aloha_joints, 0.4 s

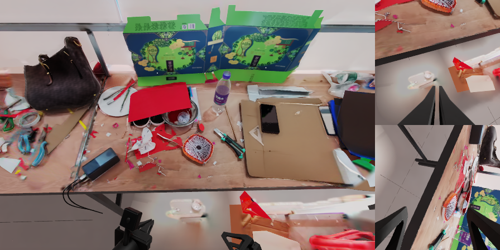R joints -12 57 -25 -116 -43 -18 -23, 550 -106 112, 58 64 -51, 34 37 86, 67. L joints -6 14 0 -123 19 75 -18, 602 124 136, 65 -45 -62, -40 -89 22, 4. Torso joints 600. Base. Camera 527 35 790, 54 -4 -84, -3 -100 3
[-0.109, 0.239, 0.005, -2.151, 0.338, 1.311, -0.312, 0.05, -0.216, 0.996, -0.439, -2.031, -0.746, -0.311, -0.407, 0.75, 0.600, 0.000, 0.000, 0.000]

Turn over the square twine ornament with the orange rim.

[-0.109, 0.239, 0.005, -2.151, 0.338, 1.311, -0.312, 0.05, -0.216, 0.996, -0.439, -2.031, -0.746, -0.311, -0.407, 0.75, 0.600, 0.020, -0.004, 0.000]
